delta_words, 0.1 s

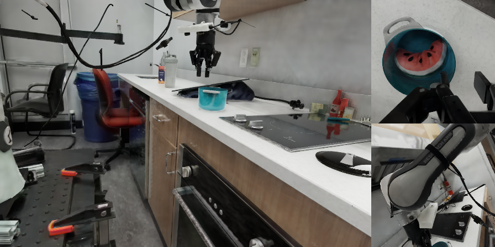R 73 41 906, 0 100 0, -76 0 65, 38. Camera 170, 2 27 96, 100 -6 0

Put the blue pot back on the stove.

R left 1 down 30 near 1 tipaway 0 close 1
